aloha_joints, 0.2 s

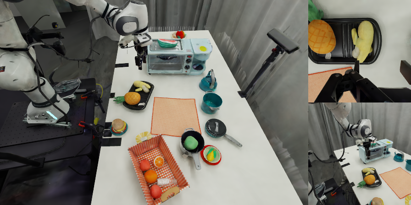R joints 6 13 10 -123 -7 134 50, 541 142 187, -2 -5 -100, 49 87 -5, 71. Camera 463 -626 793, 12 60 -79, 98 -20 -1
[0.104, 0.222, 0.170, -2.143, -0.122, 2.341, 0.876, 0.80]

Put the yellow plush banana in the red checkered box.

[0.078, 0.230, 0.171, -2.235, -0.081, 2.465, 0.836, 0.80]
